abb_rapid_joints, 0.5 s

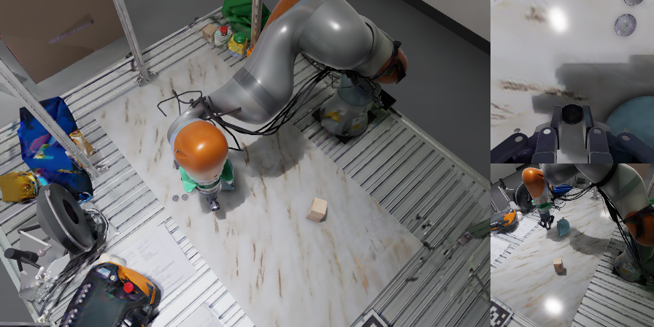R joints -4 50 1 -69 -1 62 21, 649 -42 61, -1 0 -100, -39 -92 1, 24. Camera 842 320 1121, -31 -33 -89, -76 65 2
MoveAbsJ [-3.9,49.5,0.6,-69.4,-1.0,61.6,20.9], vmax, fine, tool0;
g_MoveTo 23.8;

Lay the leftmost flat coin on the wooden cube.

MoveAbsJ [-0.5,45.2,0.9,-74.2,-1.3,60.7,24.4], vmax, fine, tool0;
g_MoveTo 0.0;
